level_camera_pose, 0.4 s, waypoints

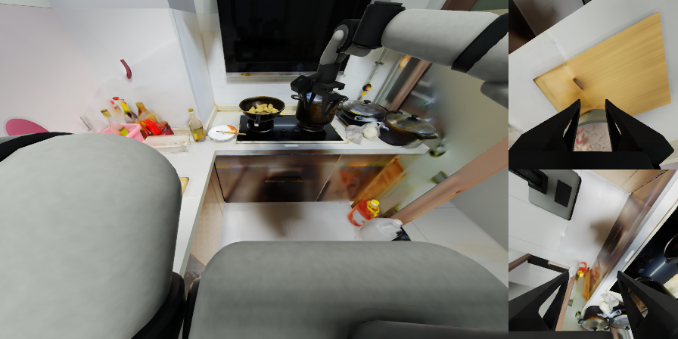R 209 206 486, 0 100 0, -41 0 91, 78. L -426 439 333, 12 99 -6, -42 0 -91, 40. Base. Camera 559, 0 71 70, 100 0 0
R552552371500600500459500591078 L393610333512599494458500409040 B500500500

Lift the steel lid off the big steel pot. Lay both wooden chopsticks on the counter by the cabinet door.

R552552371499600500459500591077 L393610333512599495458500409039 B518492500
